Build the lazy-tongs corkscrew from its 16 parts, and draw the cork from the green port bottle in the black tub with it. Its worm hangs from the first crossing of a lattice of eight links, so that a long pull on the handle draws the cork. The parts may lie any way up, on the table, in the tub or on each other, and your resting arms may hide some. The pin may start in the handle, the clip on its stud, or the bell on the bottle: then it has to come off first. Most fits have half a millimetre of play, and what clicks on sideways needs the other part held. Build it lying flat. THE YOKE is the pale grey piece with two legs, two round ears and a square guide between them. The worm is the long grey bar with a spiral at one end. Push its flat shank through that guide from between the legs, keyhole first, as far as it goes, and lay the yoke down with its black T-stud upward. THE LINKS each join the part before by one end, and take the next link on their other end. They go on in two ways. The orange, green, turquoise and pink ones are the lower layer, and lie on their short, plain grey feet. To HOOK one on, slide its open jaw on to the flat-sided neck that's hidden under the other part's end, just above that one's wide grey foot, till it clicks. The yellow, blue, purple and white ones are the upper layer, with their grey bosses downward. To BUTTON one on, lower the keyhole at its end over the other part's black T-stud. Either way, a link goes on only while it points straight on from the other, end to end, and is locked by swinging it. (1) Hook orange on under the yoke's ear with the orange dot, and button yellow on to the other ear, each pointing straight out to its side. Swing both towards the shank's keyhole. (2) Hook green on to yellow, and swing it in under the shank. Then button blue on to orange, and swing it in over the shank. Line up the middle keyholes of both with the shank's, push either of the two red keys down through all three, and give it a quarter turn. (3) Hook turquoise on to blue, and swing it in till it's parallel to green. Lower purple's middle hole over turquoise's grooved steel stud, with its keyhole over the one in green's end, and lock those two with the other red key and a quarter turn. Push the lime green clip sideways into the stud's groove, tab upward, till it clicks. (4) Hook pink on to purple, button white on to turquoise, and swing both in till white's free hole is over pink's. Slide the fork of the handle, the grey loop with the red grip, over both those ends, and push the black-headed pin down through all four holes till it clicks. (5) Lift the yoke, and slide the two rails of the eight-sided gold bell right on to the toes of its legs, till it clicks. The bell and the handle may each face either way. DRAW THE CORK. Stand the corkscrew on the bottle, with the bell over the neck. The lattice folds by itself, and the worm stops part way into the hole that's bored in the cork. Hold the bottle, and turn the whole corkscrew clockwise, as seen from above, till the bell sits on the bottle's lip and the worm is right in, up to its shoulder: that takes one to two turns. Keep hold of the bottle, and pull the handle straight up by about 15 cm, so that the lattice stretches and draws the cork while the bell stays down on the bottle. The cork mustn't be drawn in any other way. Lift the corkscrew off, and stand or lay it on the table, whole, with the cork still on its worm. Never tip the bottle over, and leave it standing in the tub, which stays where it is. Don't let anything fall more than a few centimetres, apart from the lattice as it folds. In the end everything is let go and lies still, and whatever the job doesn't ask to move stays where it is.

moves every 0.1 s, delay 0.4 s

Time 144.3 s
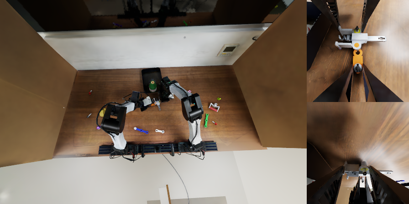C569 R511723342463592491525500403057 L490725331566572521529501404021

R497500499 L507501504
R497499499 L503501501
R497500499
R498499499
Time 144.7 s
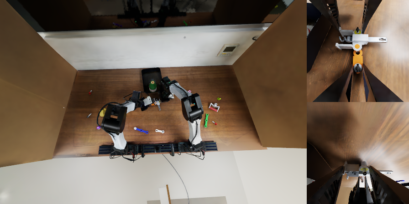C569 R511723342463592490525500403057 L491725332566572521529502404021

R498499499
R498500499
hold
hold
